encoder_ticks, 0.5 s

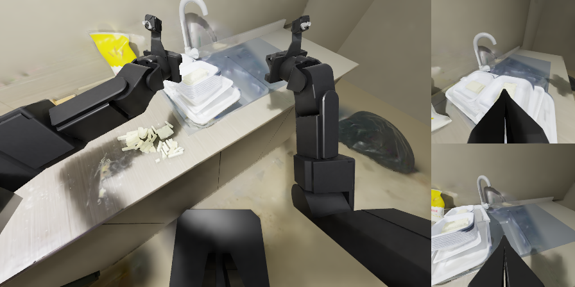R joints -25 8 5 -104 -19 9 50, 667 -143 220, 92 34 -21, 35 -94 0, 0. L joints 50 -41 -62 108 56 37 -22, 666 140 221, 91 -35 -21, -36 -93 0, 0. Torso joints 14. Base. Camera 218 25 461, 50 0 -87, 0 -100 0
1762,2133,2108,870,1837,2153,2622,0,2612,1583,1347,3282,2680,2465,1794,0,14,0,0,2048

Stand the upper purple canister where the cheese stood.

1762,2133,2108,870,1837,2153,2622,0,2612,1583,1347,3282,2681,2465,1794,0,14,-14,19,2077
